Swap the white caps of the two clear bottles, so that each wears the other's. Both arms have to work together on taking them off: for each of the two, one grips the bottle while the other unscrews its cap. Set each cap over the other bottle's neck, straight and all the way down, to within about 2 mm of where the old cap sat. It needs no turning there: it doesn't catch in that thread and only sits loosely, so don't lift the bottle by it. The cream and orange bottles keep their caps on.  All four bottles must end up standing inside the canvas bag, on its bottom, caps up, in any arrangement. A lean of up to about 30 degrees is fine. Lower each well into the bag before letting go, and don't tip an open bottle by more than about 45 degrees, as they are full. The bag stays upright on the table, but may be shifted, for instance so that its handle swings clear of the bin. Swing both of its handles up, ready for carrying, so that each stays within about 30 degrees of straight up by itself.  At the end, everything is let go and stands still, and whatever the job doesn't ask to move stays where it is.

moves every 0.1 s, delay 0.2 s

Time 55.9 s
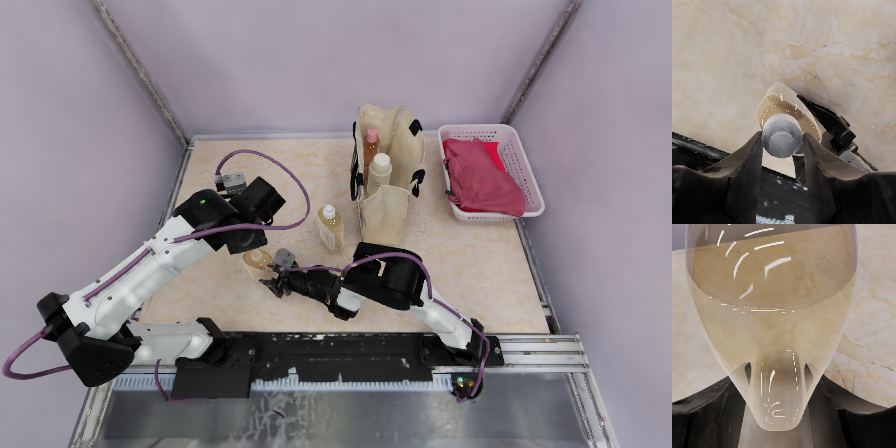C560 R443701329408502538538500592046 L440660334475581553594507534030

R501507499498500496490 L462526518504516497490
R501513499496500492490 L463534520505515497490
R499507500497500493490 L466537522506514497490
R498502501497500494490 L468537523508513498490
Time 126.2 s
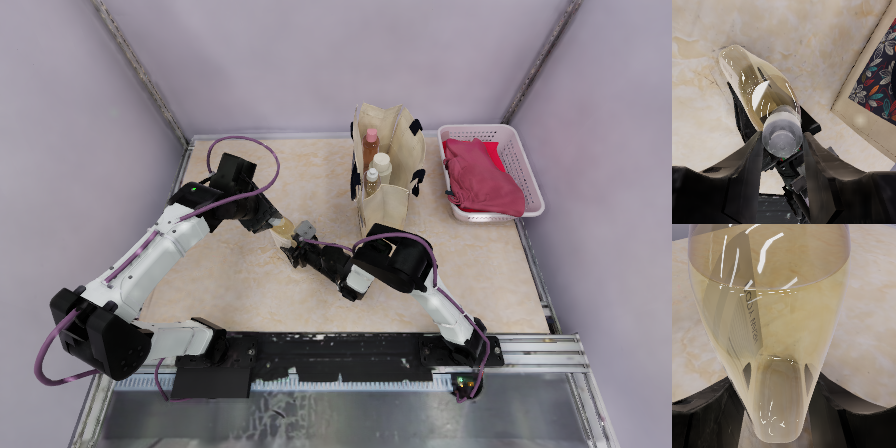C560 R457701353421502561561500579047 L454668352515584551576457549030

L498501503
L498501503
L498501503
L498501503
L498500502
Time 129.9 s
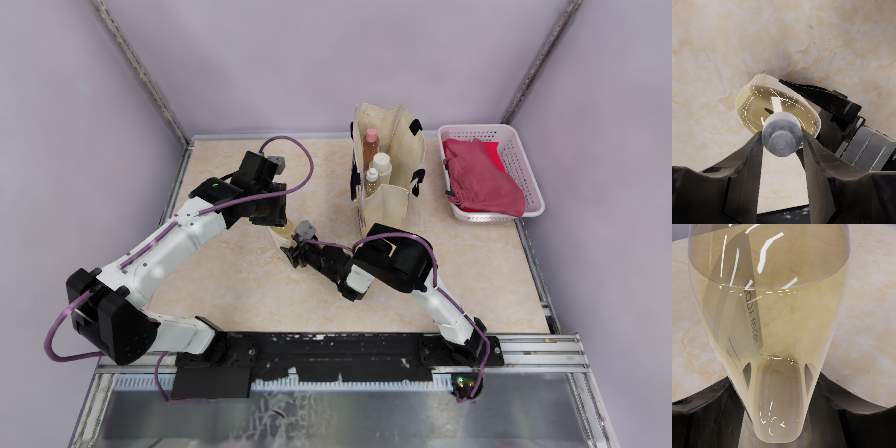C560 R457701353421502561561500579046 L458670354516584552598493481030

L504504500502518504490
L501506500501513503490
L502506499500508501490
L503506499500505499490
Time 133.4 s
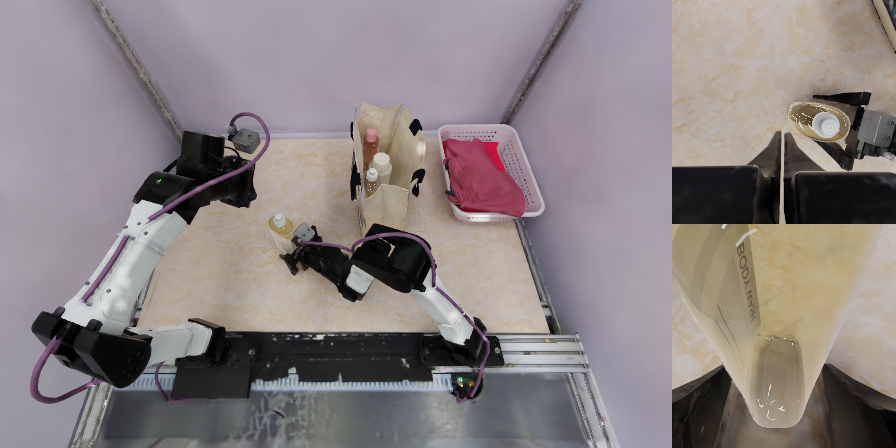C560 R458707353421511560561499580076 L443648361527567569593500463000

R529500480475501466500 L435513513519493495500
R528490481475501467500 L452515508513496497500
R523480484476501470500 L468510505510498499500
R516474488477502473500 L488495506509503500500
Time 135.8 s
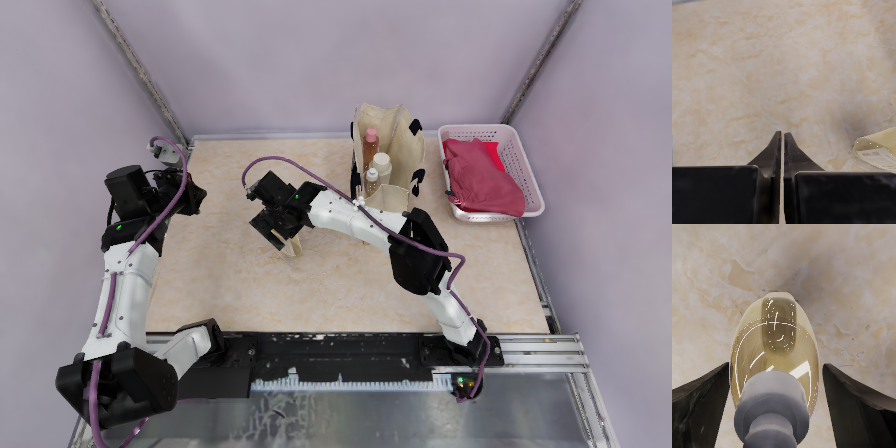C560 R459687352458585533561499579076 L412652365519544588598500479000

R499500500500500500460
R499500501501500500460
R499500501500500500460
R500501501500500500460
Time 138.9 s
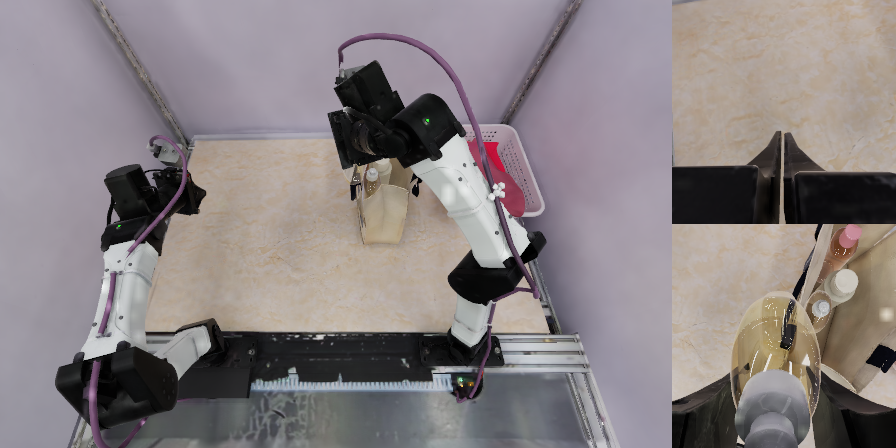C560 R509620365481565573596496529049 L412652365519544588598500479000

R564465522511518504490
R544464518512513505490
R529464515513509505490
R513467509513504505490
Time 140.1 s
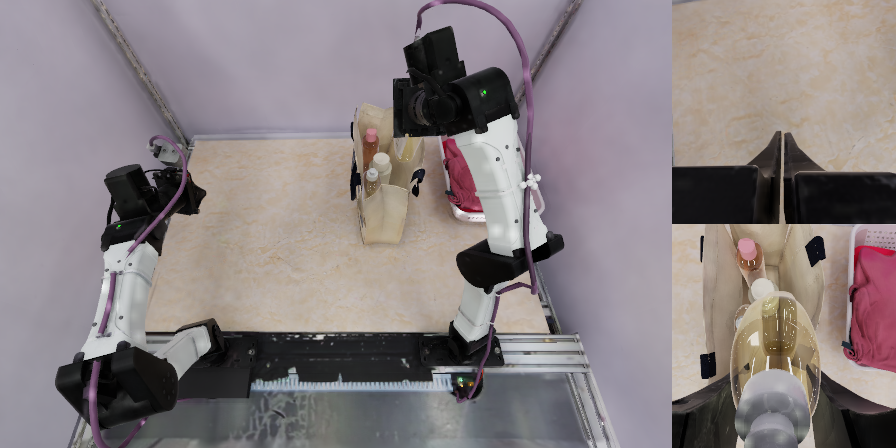C560 R536616376501564577600497502049 L412652365519544588598500479000

R504482500507501502490
R504487500505501501490
R503492500504501500490
R501498501
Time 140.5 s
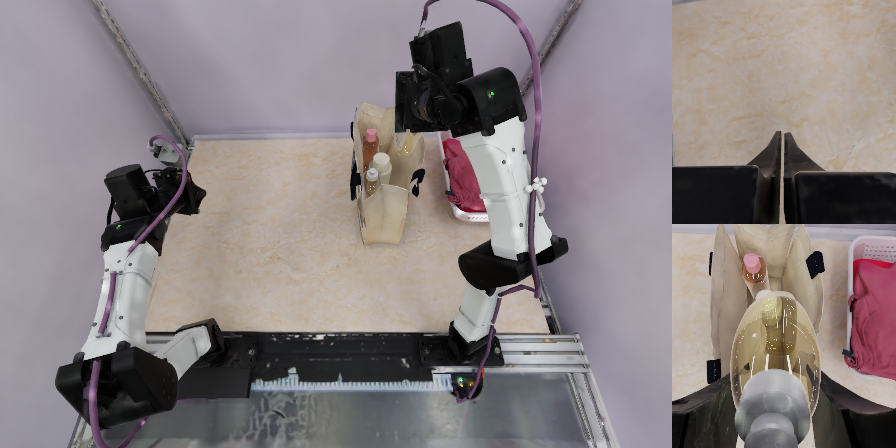C560 R536611376499559581600499502049 L412652365519544588598500479000

R499503502
R499508503
R498510503497500499490
R498509502497500499490
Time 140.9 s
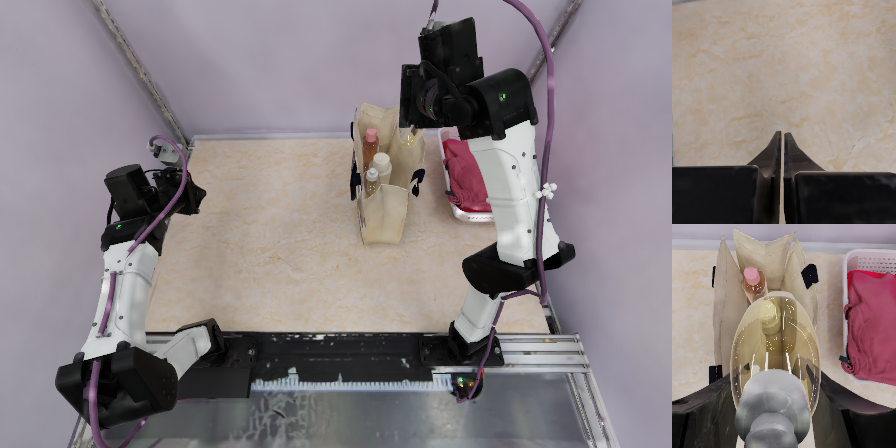C560 R538607376500555584600500501049 L412652365519544588598500479000

R498506501
R498505501
R499505501
R499505501
R499504501
R499503501
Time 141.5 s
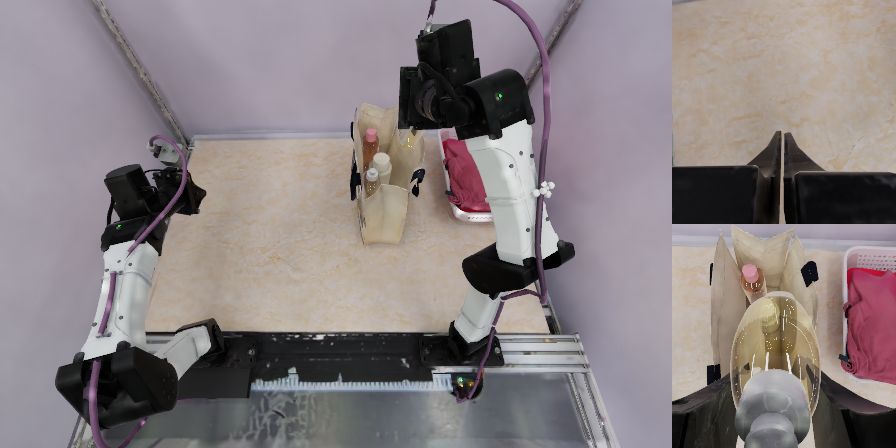C560 R538609376500556583600499501049 L412652365519544588598500479000

R499503501
R499503501
R500514504494500500490
R500526506490500501490
R500542509484499501490
R501553508479498502490
R501560506476498503490
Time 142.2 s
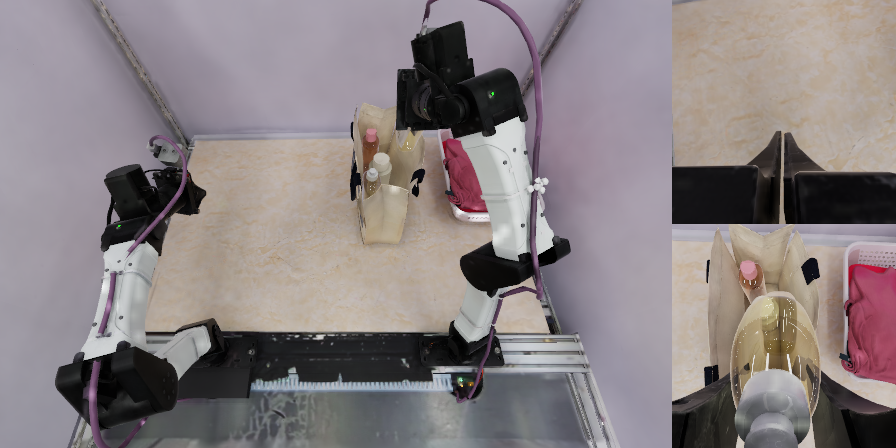C560 R537613378501559581600498500049 L412652365519544588598500479000

R499564504475497504490
R496563499477497504490
R495559494481497505490
R493551492487497506490
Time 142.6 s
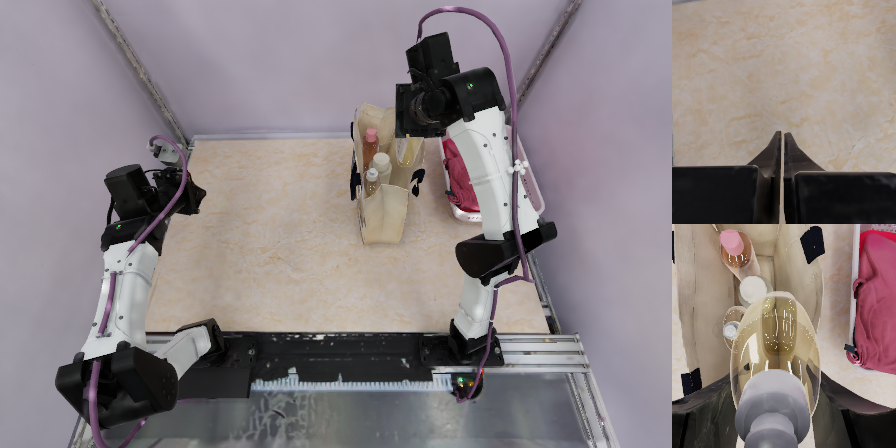C560 R540629383502573568600498500049 L412652365519544588598500479000

R493543492493498507490
R494529491498498508490
R496518491502499508490
R496513493504499508490
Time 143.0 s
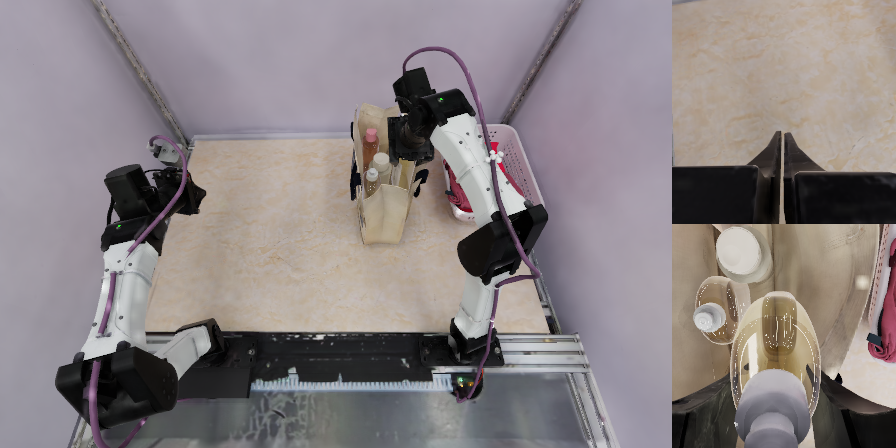C560 R539655382502586551600497502049 L412652365519544588598500479000

R495517494503500507490
R494521494502499507490
R493523493501499506490
R494524492501499505490
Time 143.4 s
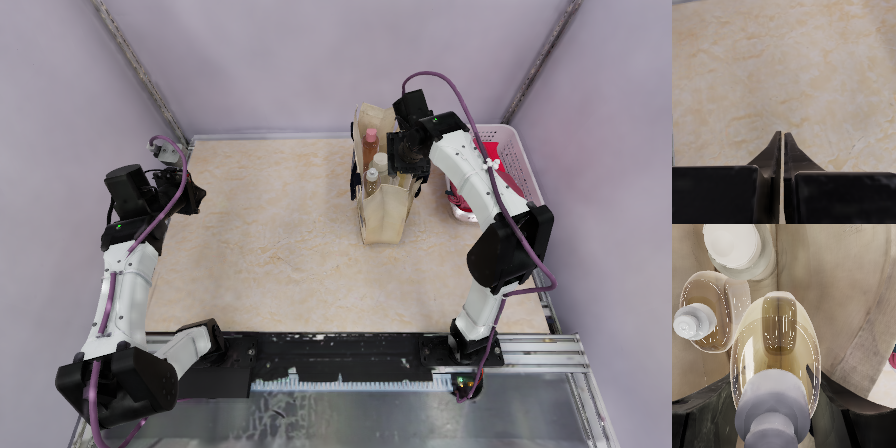C560 R539663382500585553600500501049 L412652365519544588598500479000

R495522491500500504490
R495519491501500503490
R495517491
R496515490
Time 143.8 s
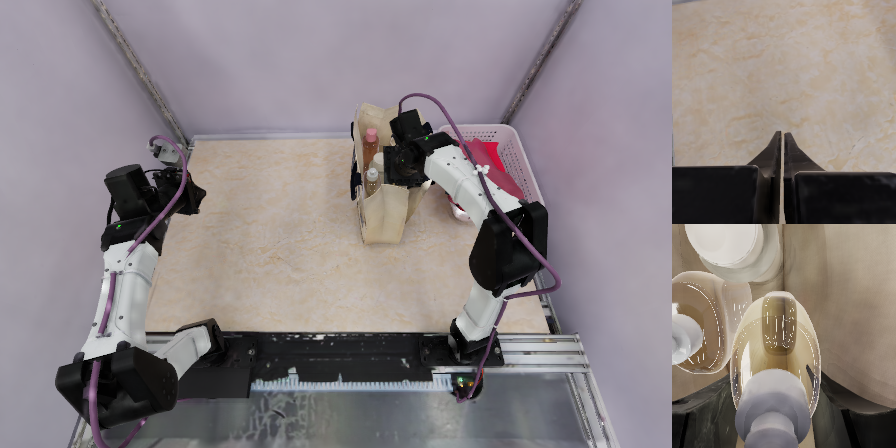C560 R538676383497585553600502501049 L412652365519544588598500479000

R497514489
R500510489
R502508489
R504506489
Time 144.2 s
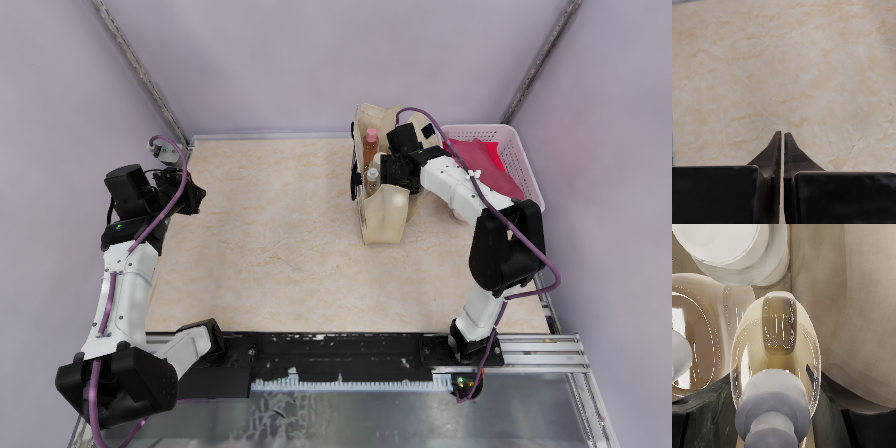C560 R536682383496583555600505501049 L412652365519544588598500479000

R505507489497499499490
R506504488496499499490
R505502487496499498490
R504501486496499498490
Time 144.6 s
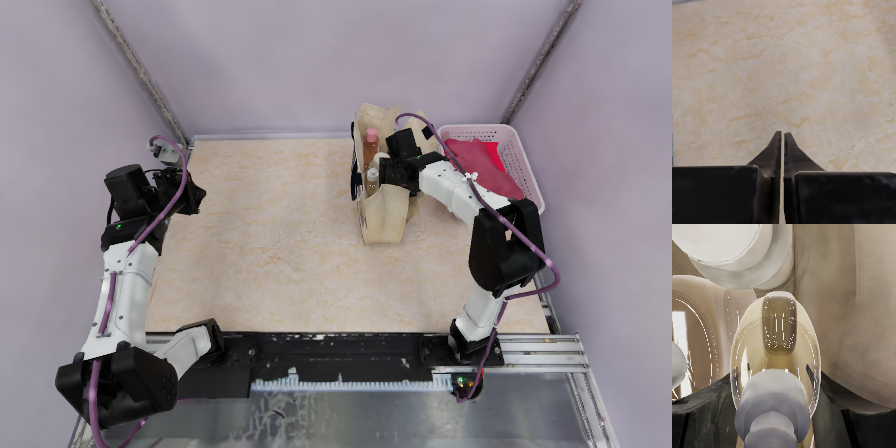C560 R535685384495582556600506501049 L412652365519544588598500479000

R504501486496499498490
R505501487496499498490
R506500487496499498490
R505500487496499498490
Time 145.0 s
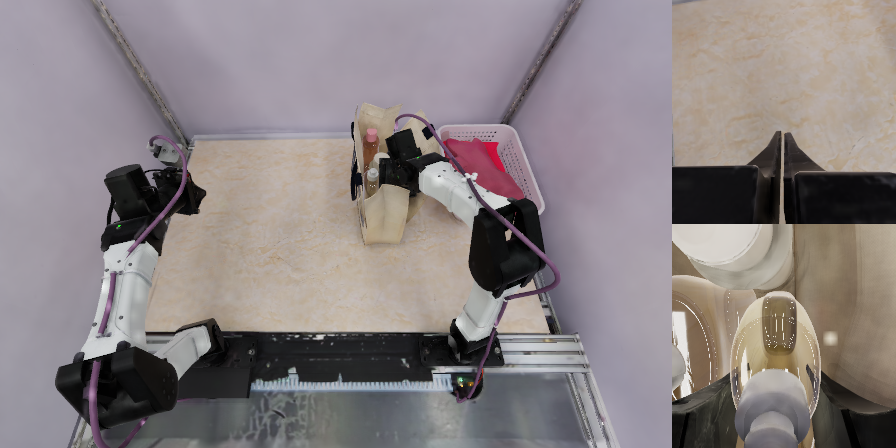C560 R535685384495582557600506501049 L412652365519544588598500479000

R505500487496499498490
R504500488496499498490
R504500490496499498490
R503501493497500498490
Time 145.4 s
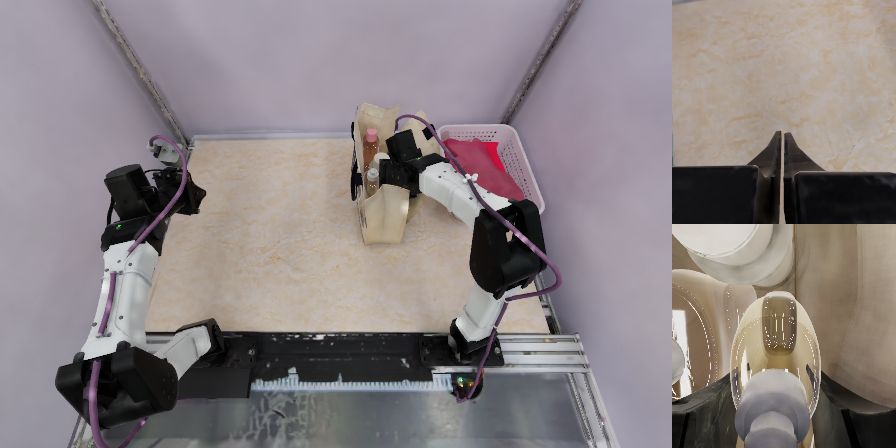C560 R535685382494583556600506501049 L412652365519544588598500479000

R503502496
R502502498
R503501499
R502501500
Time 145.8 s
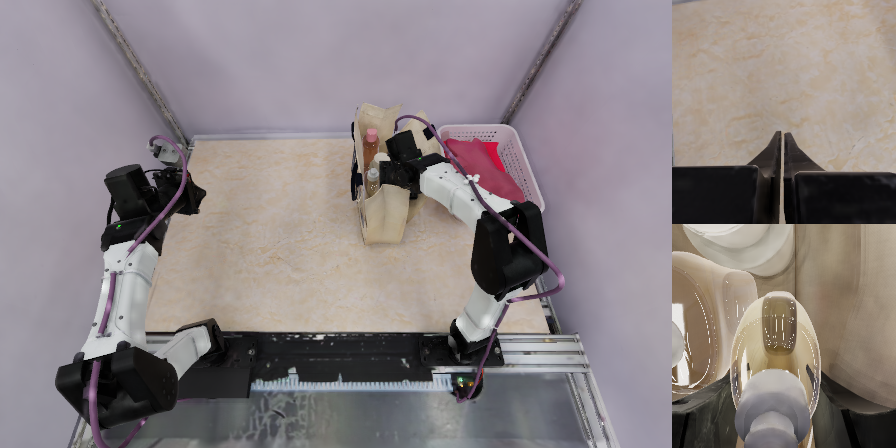C560 R535685380495584554600505502049 L412652365519544588598500479000

R502501500
R502501500
R502501501
R502501501
R502501501
R502500501
R502500501
R502500501
R502500501500500500514
R502500501500500500514
R501500501500500500514
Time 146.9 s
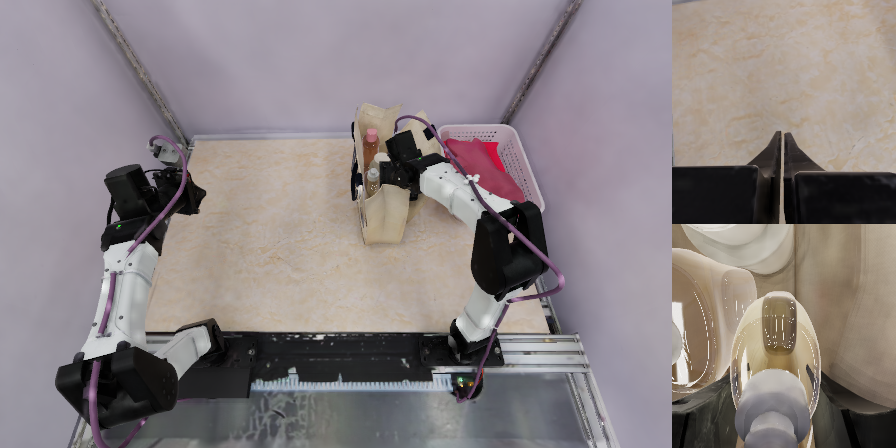C560 R535685380495584553600505502049 L412652365519544588598500479000

R500503500
R499506499
R499506499
R499506499
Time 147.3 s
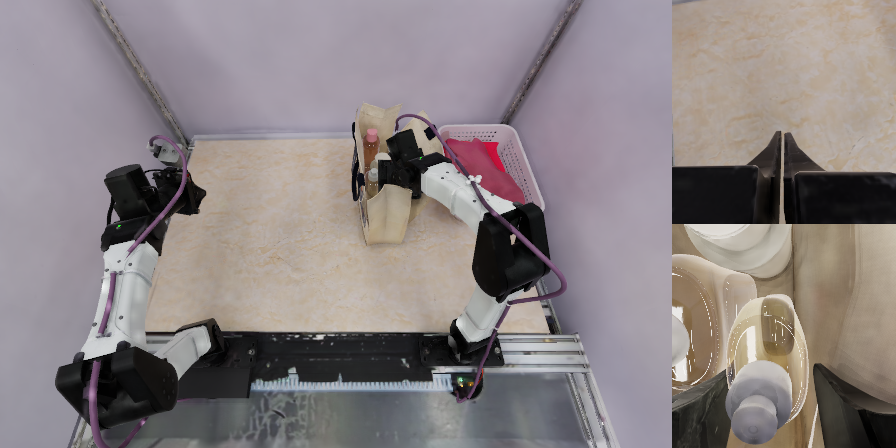C560 R536683380496583555600504502061 L412652365519544588598500479000

R499506499
R499506499
R503502488493500496500
R507497476489501492500
R506482471488501491500
R503470470488500491500
R500454469490500493500
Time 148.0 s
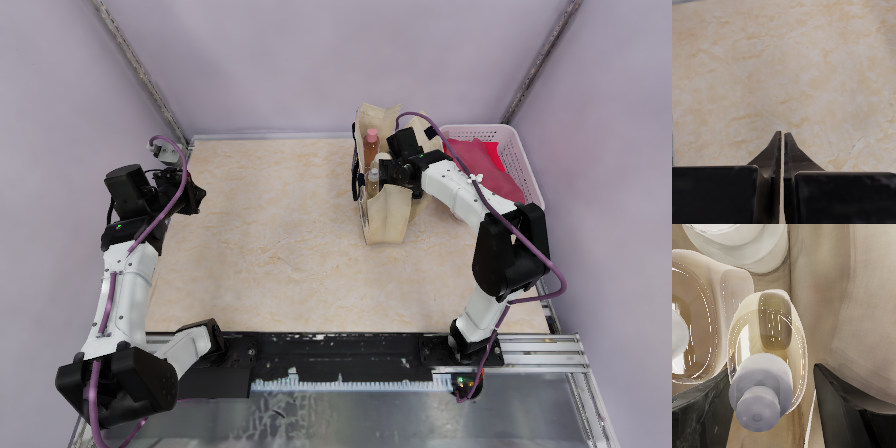C560 R537682379498585552600502501062 L412652365519544588598500479000

R497443469492500495500
R493434469497499498500 L503495505505496498500
R492429470500499501500 L506489511510491496500
R484422482512497507460 L531494511513493494500
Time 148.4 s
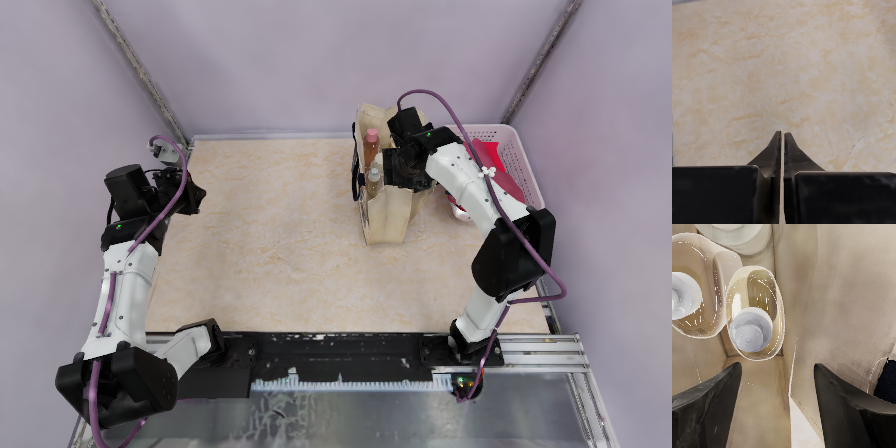C560 R540666375504588548600495500062 L412652366519544588598500479000

R478413495523496513460 L552502507514497492500
R485435476527492515460 L568507502515501491500
R495456454528489515477 L570505502516501490500
R501483437530484516481 L570502503517501488500
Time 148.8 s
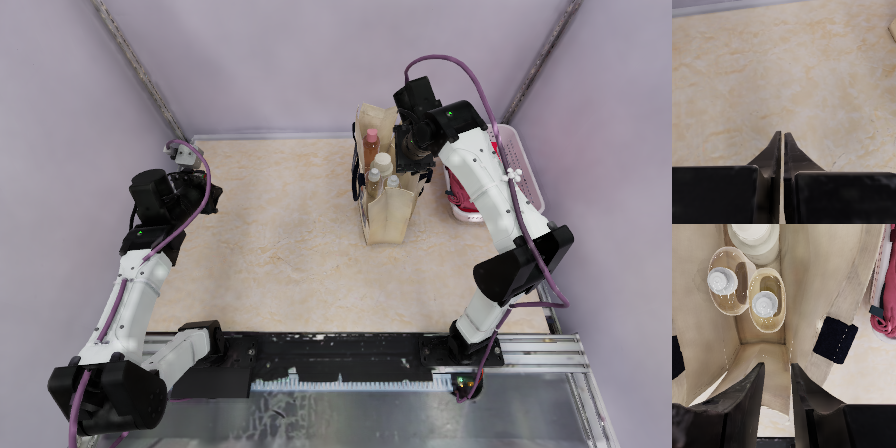C560 R538641371498579561600500502020 L429654367524535590597495476000

R498493439533479518493 L571500503517501487500
R492509458537475520500 L571502503516502486500
R488522474537473520500 L571505502514502486500
R495522497543478518500 L571507501513502486500
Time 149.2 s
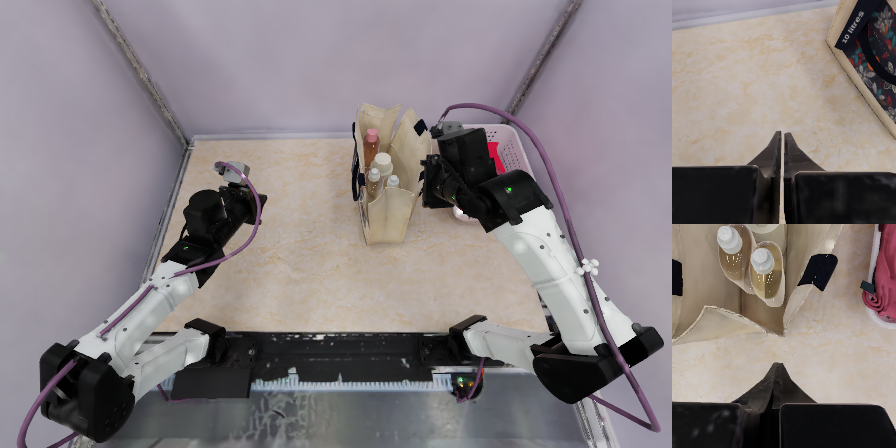C560 R545642349486564575599507513000 L453658365536524590593491465000

R502512512550482516500 L571507499512503486500
R501491530557485514500 L570514496510504488500
R498476541559487511500 L567520494507504490500
R485499549542485509500 L558521494505504493500
